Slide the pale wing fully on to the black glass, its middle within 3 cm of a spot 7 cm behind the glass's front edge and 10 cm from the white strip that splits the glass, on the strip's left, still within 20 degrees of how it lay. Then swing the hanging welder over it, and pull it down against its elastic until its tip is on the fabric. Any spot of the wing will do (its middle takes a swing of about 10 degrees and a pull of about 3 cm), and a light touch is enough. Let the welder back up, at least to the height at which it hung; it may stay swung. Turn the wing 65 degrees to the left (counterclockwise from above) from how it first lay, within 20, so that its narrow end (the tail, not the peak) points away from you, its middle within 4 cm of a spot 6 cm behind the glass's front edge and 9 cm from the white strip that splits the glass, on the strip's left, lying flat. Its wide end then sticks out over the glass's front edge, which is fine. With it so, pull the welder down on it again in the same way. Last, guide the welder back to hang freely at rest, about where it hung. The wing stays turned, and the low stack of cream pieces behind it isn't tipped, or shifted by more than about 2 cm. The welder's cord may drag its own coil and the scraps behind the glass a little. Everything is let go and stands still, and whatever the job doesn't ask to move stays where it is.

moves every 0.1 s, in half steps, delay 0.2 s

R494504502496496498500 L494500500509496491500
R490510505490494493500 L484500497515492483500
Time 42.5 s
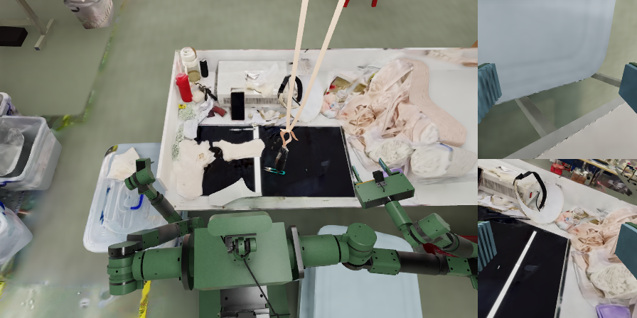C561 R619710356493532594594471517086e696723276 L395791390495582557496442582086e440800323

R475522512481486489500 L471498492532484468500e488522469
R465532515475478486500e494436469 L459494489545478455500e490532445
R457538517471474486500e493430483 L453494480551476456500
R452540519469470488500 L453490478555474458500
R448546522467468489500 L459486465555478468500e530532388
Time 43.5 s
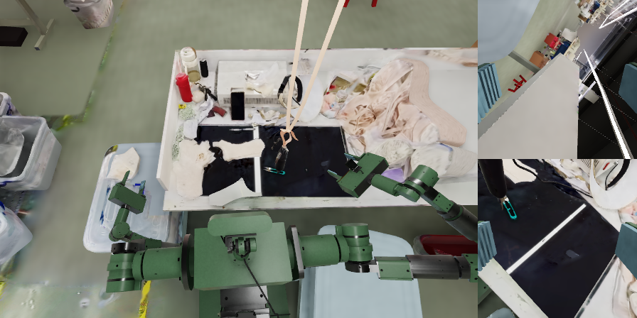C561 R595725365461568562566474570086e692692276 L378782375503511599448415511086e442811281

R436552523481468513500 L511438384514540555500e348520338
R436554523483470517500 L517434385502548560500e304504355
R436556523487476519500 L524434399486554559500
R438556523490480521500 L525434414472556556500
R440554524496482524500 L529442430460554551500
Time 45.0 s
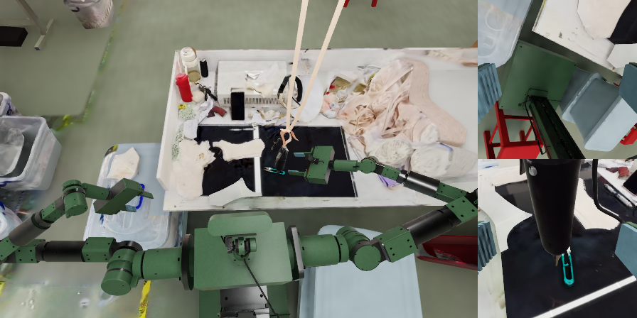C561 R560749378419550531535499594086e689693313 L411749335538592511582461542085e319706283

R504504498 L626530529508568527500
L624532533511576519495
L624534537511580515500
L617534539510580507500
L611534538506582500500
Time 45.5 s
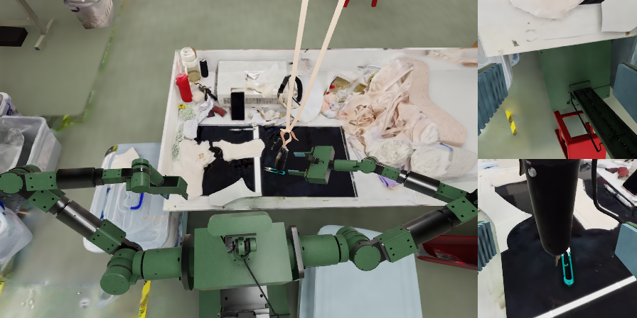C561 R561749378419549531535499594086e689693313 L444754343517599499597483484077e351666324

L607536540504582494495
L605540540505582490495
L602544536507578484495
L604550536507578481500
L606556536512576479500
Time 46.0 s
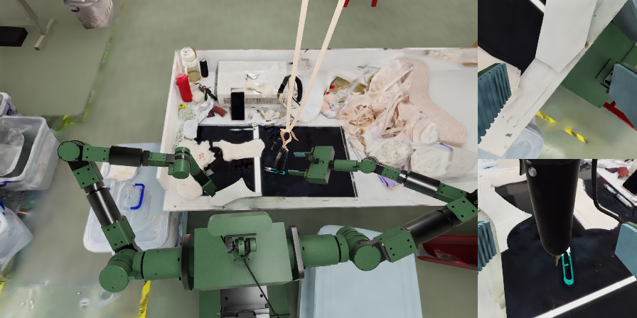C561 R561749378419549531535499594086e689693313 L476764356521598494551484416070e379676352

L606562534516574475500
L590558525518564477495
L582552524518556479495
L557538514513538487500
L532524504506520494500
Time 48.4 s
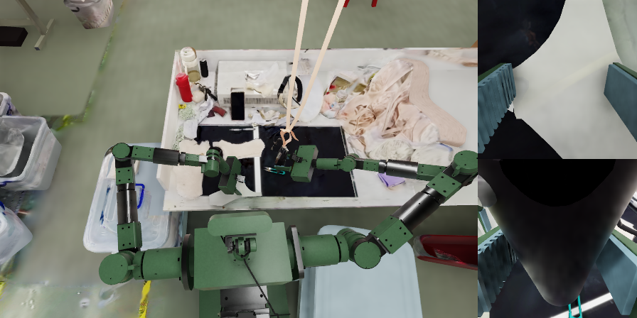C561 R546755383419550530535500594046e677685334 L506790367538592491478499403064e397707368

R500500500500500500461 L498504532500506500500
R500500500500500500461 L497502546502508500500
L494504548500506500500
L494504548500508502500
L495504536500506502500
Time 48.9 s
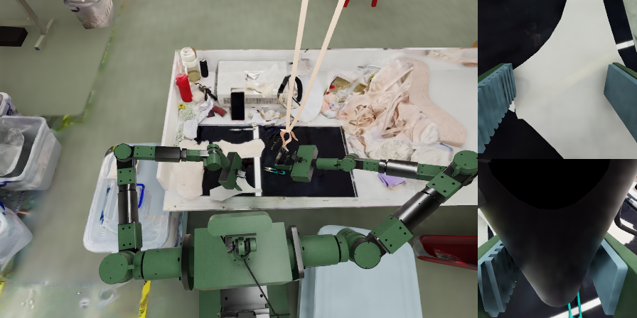C561 R546755383419550530535500594040e677685334 L507790374539591489473500404064e397709368

L497504520
R488496497 L497492510
R474492494500500502490 L498480504
R449490488500500506490 L481480491
R429494485499500508490 L467484480
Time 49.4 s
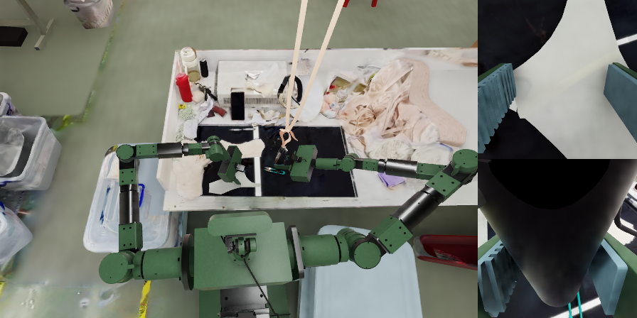C561 R545755383419550530535500594040e674683336 L505790380537592488470499404064e398711368

R419498482498500506490 L462486477
R413498479497498508490 L460486477
R413498477499498508490 L469490484
R413498477497500508490e391468562 L479492488
R421498478498498506490 L488494495
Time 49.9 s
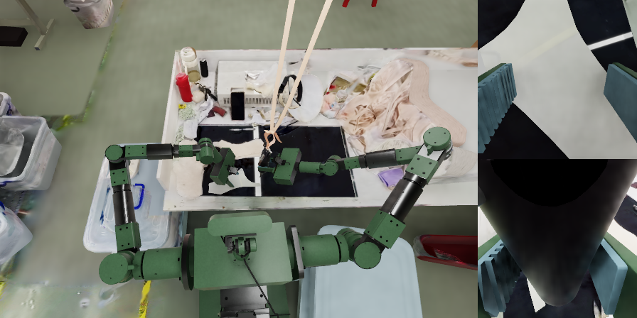C561 R525753379415544530536504593040e655674351 L497786375537592487470499405064e390708367

R431498483500498506490 L496498500
R455498489
R473498492
R488498497
R496500498
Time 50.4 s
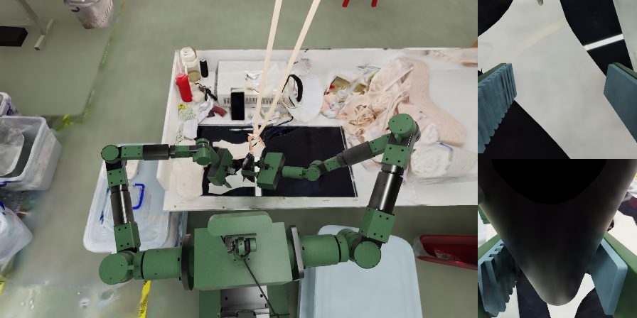C561 R508752375413540529535508593040e635669362 L495785374537592487470499405064e387708366

hold
hold
hold
hold
hold
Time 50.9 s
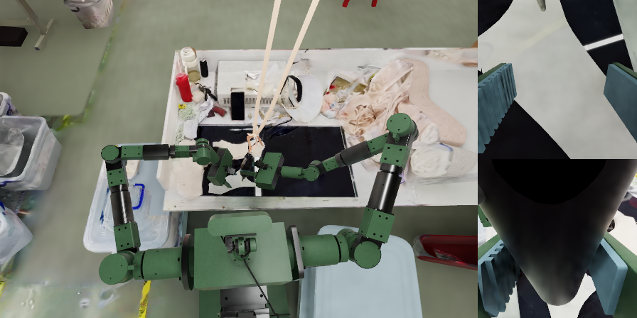C561 R508752374413540529535508593040e633669363 L495785374537592487470499405064e387708366

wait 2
R500508500
R500516500
R498522500
R498526500
R500524498
R500518498
R500516500
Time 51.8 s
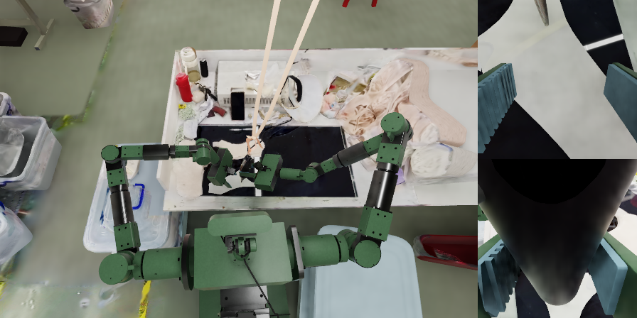C561 R507757374413539529535507594040e631672366 L495785374537592487470499405064e387708366

R500512500
R500506500e492498501
hold
hold
hold
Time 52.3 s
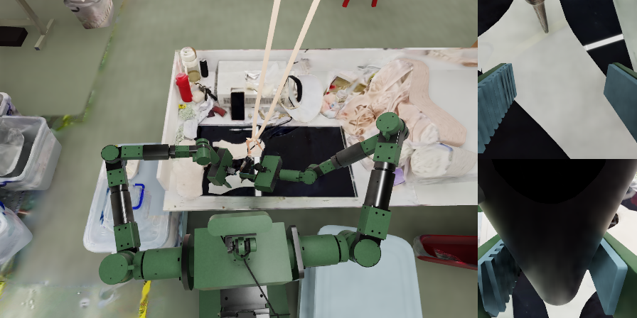C561 R507759375413539530535507594040e630674367 L495785374537592487470499405064e387708366

hold
R500486498 L500506498
R500472500 L500510494500498500500
R500462502 L500514496500494500500
R502458502 L498518498500494500500
R500468500 L498518498
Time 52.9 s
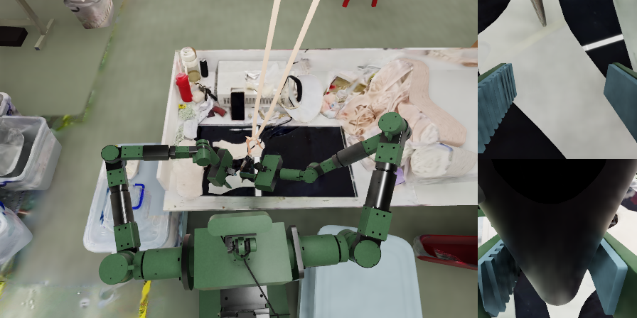C561 R507755375413540529535507593040e631671365 L495786374537592489472499404064e387708366

R500482500 L500516498
R502490502 L500516500
R502496504 L500514500
R503500508 L502508500500490500500
R503500510 L504504500500482500500
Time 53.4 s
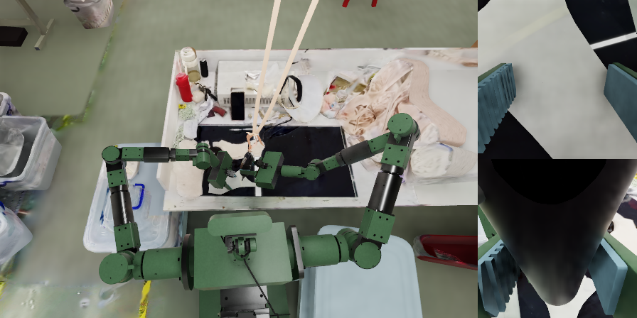C561 R508751375413540529535507593040e633667361 L495790373537592489473499404064e387709366

R505500516e504500498 L506502498500464500500
R504500520502500500490e504500498 L508502497500450500500
R502500520 L508502495502446502500
R502500520502500500490 L510502497502444502500
R501500520 L510502497502444500500
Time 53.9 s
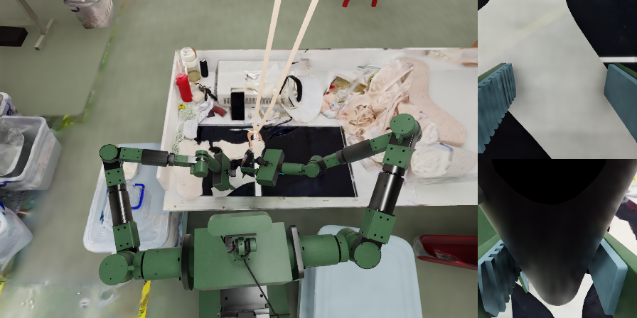C561 R509751378413540529535506594040e635668361 L497790374540592502505500400064e387705365

R499500520502500500490 L510502499500444500500
R496498522504500502490 L510502497500444502500
R494498522 L510502497500442502500
R491498517e492502505 L510502497502444502500
R489498515502502500490e488498505 L510502497500448502500
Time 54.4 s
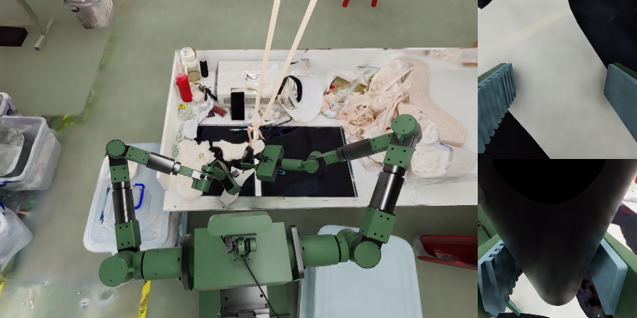C561 R508751384413538530534504594040e637670362 L500790374532592524562499421064e398699366

R493498512 L506504498500464500500
R493498508 L504504498500478500500
R498500504 L500490498500490500500
L500480498
L500472498
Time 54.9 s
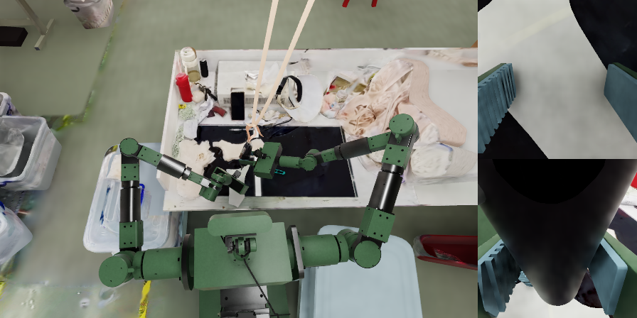C561 R507750387413538531535503593040e636671363 L501790373523592532582500443064e407697367

L500468500
L500480502
L500494502
hold
hold
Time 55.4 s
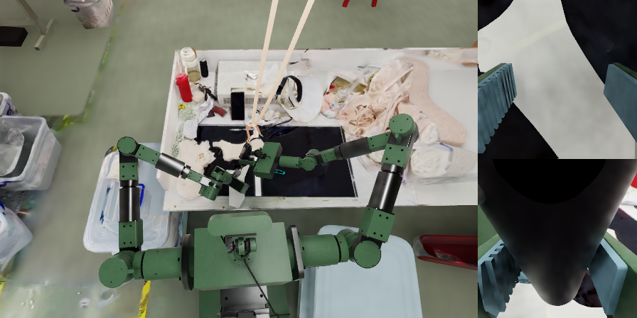C561 R507750387413538531535503593040e635671363 L502785372523592531582499443064e407694366

hold
hold
hold
hold
hold
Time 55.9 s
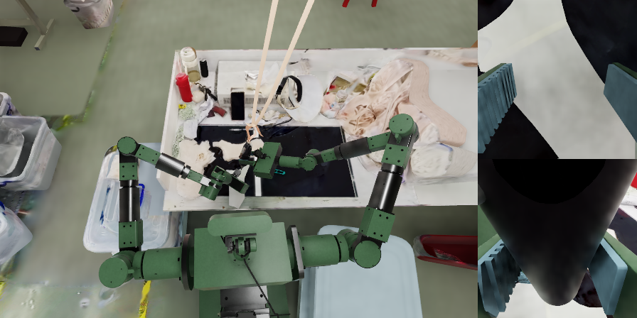C561 R507750387413538531535503593040e635671363 L502785372523592531582499443064e407694366

hold
hold
R500510500 L488494495
R498522500 L475488492
R500532500 L451476486
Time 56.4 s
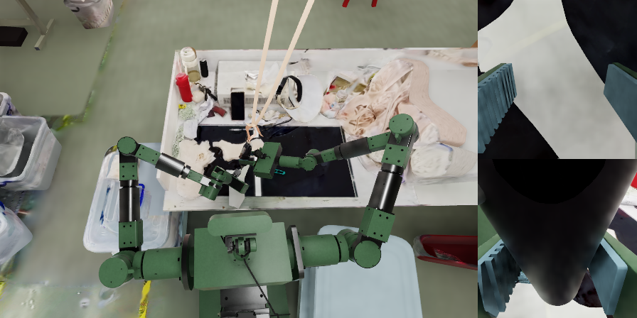C561 R507751387413538531535504593040e635672364 L501785372523592532582499443064e404693366

R500536498 L431464483
R500530500 L431464483
R500522500 L437468483
R500516498 L459478491
R500512498 L476486496
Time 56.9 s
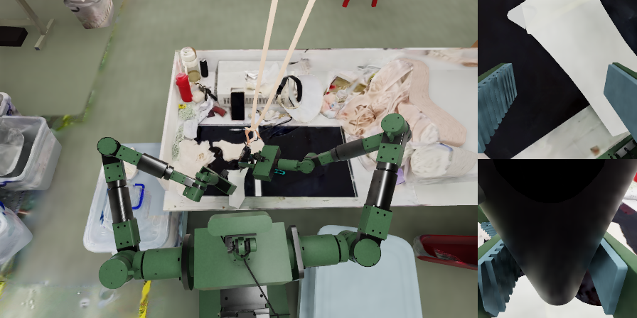C561 R506757387413537531535504593040e634677367 L485777367523592531582499443064e392689362

R500506500 L488494497
L496498500
hold
hold
R504478500
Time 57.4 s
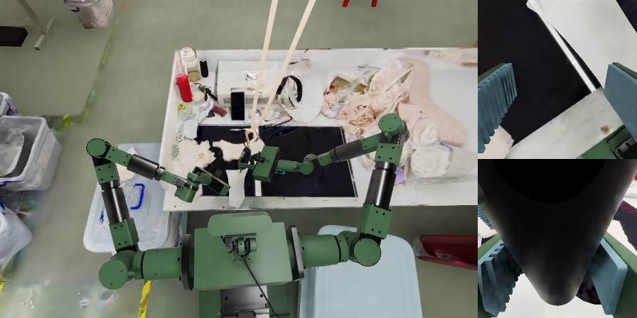C561 R506758387413537532535504593040e634678367 L482775367523592532583499444064e386687360

R506456498
R540458495500500496490
R577468494500500494490
R597490495499500492490
R601506494499500490490
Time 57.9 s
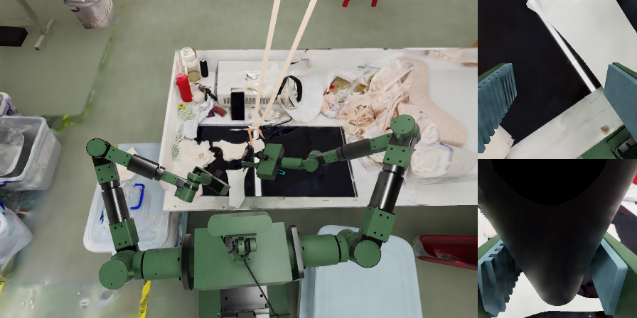C561 R512752386413539531534502594040e641674361 L482775367523592532583499444064e386687360

R601510494499502490490e606530426
R599510493499502492490
R583508494498502494490
R567504495500502494490
R542502495
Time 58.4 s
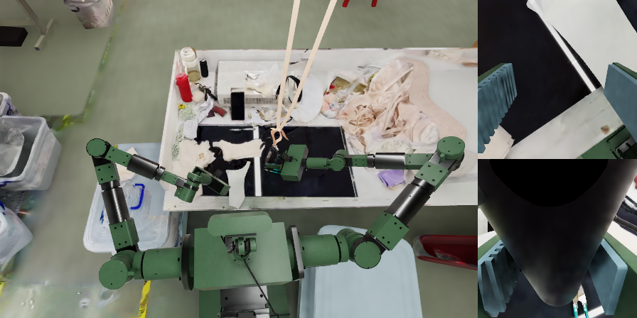C561 R538755384418548530535501594040e668680343 L482775367523592532583499444064e386687360

R526500500e528528474
R512500501e517518487
hold
hold
hold
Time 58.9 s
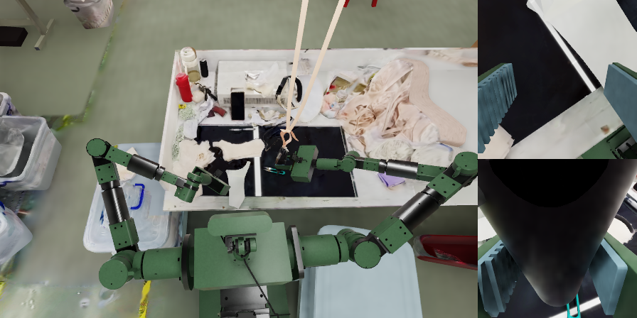C561 R546755383419550531535499594040e677687334 L482775367523592532583499444064e386687360

R500498500498500500521
R500500500498500500521
R500500500500500500516
hold
hold
hold
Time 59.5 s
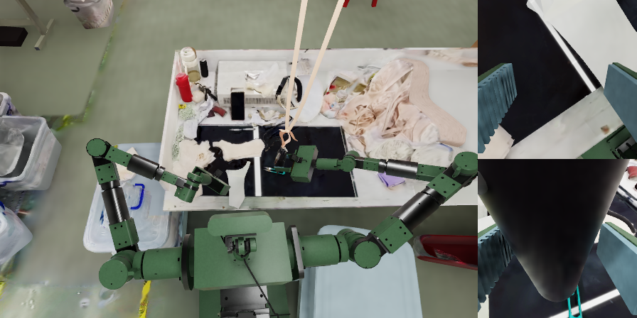C561 R546755383419550530535500594060e678687334 L482775367523592532583499444064e386687360

R510498497
R519494493
R539490485500500500513
R554486480500500500513
R560484480500502500514
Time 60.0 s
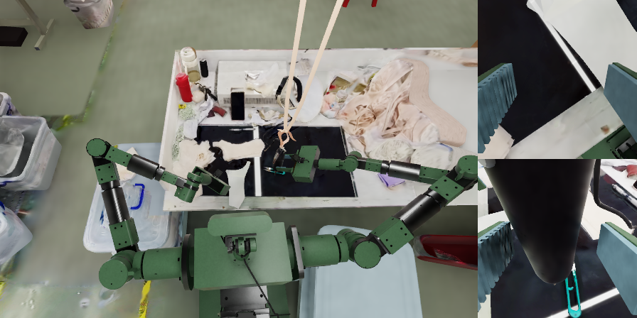C561 R549755382419550530535500594064e680689330 L482775367523592532583499444064e386687360

R558482480500502500510
R543486485500500502506
R527490492
R512498497
hold
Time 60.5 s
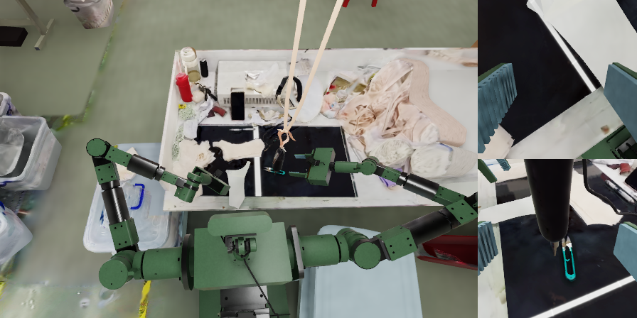C561 R563751376419550530535500594085e691699312 L482775367523592532583499444064e386687360

hold
hold
hold
hold
hold
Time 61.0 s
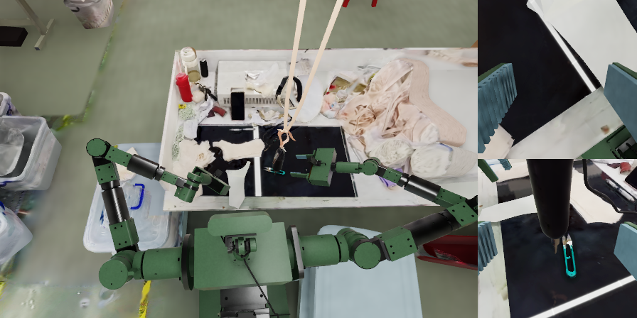C561 R563751376419550530535500594085e691699310 L482775367523592532583499444064e386687360

hold
hold
hold
hold
hold
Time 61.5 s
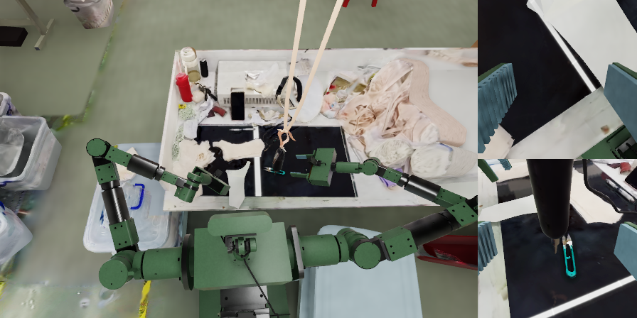C561 R563751376419550530535500594085e691699310 L482775367523592532583499444064e386687360

hold
hold
hold
hold
hold
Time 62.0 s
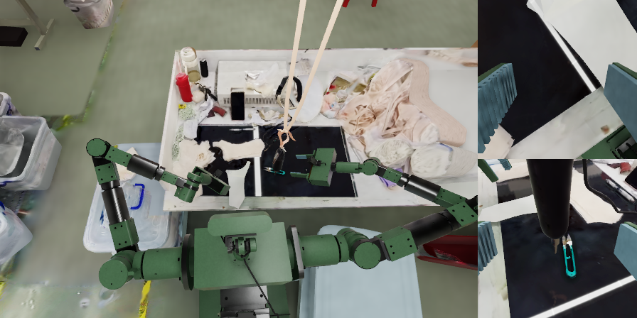C561 R563751376419550530535500594085e691700310 L482775367523592532583499444064e386687360

done
